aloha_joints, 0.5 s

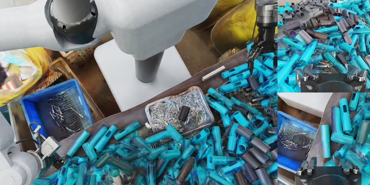R joints -149 19 99 112 -9 19 -72, 219 -485 101, -3 8 -100, 93 36 0, 42. L joints 119 -72 -69 -136 -27 29 31, 298 315 154, 79 -25 -56, -28 -96 3, 88. Camera 274 -195 973, -15 7 -99, 45 89 0
[2.084, -1.250, -1.202, -2.376, -0.473, 0.505, 0.544, 1.00, -2.607, 0.339, 1.728, 1.950, -0.157, 0.328, -1.252, 0.48]

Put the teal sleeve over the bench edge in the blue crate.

[2.084, -1.250, -1.202, -2.376, -0.473, 0.505, 0.544, 1.00, -2.627, 0.310, 1.672, 1.965, -0.198, 0.298, -1.181, 0.48]
